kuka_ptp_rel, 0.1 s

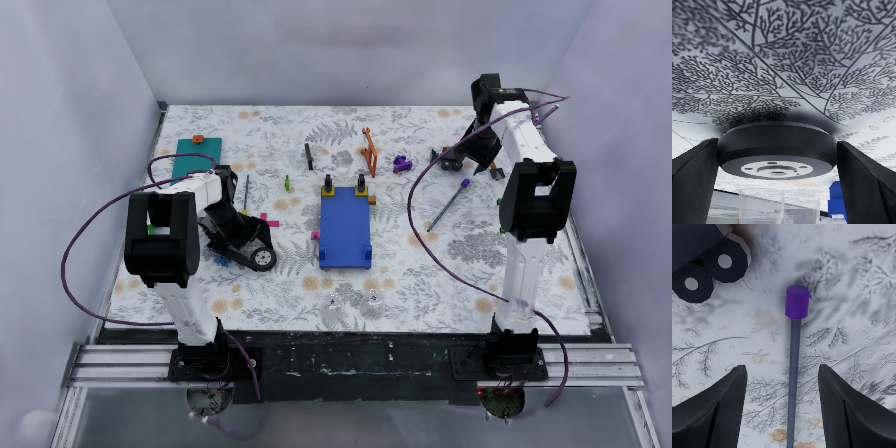R joints 2 128 117 -64 9 38, 474 -300 89, 26 -17 -95, -61 -79 -3, 40. L joints -1 105 62 -56 13 -59, 255 233 15, -14 -22 -97, 85 -52 -1, 63. Camera -194 36 937, 50 1 -86, 0 -100 -1

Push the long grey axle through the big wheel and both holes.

R: PTP_REL {A1 -0.06, A2 0.24, A3 -0.17, A4 0.16, A5 0.01, A6 -0.23}
R: GRIP(40.9)
L: GRIP(23.1)
